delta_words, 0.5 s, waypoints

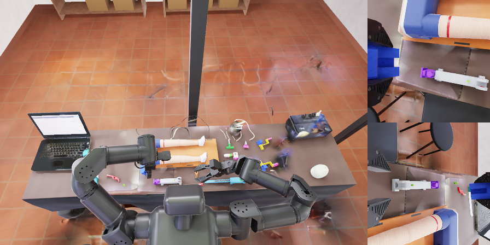R 76 1203 380, -76 65 -4, -5 0 100, 46. L -215 1139 386, -22 98 3, 19 7 -98, 52. Camera 1339, 0 84 54, 100 0 0

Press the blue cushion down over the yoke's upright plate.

R right 0 open 1 L right 22 down 115 near 18 tipnear 6 cw 5 tipleft 14 close 11
